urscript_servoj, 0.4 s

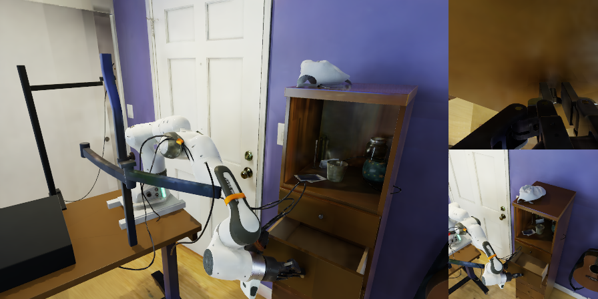R joints -84 73 -14 -63 99 111 -10, 799 165 -593, 33 87 -37, 57 13 81, 15. Camera 1202 -466 77, -75 58 -31, 61 79 0
servoj([-1.4628, 1.2748, -0.2500, -1.0922, 1.7214, 1.9456, -0.1717])
rq_move(210)

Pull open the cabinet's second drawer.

servoj([-1.5083, 1.2807, -0.2864, -1.0741, 1.7342, 2.0151, -0.1871])
rq_move(255)
